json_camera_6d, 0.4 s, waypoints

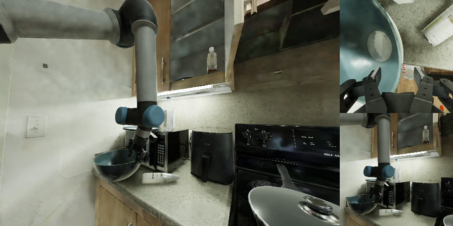R -207 253 596, -39 90 18, 72 42 -55, 56. Camera 370, 1 -100 6
{"arm": {"position": [-0.207, 0.253, 0.596], "rotation": [0.573, 0.085, 0.815, 0.720, 0.424, -0.550], "gripper": 0.056}}

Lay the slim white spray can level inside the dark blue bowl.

{"arm": {"position": [-0.169, 0.226, 0.600], "rotation": [0.814, -0.065, 0.577, 0.577, 0.207, -0.790], "gripper": 0.061}}
